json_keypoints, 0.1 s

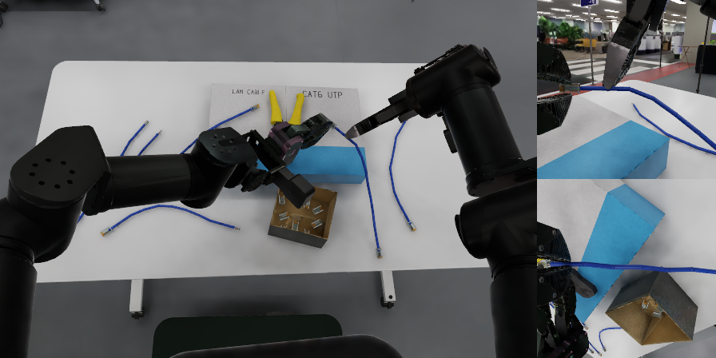R 555 -216 140, -7 65 -75, -58 58 56, 4. L 581 -168 134, 56 -77 -31, -23 22 -95, 12. Camera 131 20 862, 40 -7 -92, -2 -100 6
{"right": {"points": [564.1, -294.1, 230.1, 562.5, -222.9, 132.8, 548.3, -208.6, 146.5]}, "left": {"points": [513.7, -75.7, 171.0, 577.5, -164.2, 118.5, 584.7, -171.2, 148.7]}}

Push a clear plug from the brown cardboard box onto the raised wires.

{"right": {"points": [563.8, -294.0, 230.1, 560.8, -221.3, 134.1, 549.2, -209.7, 145.4]}, "left": {"points": [510.1, -80.8, 177.2, 573.0, -169.6, 125.5, 578.4, -174.3, 144.1]}}
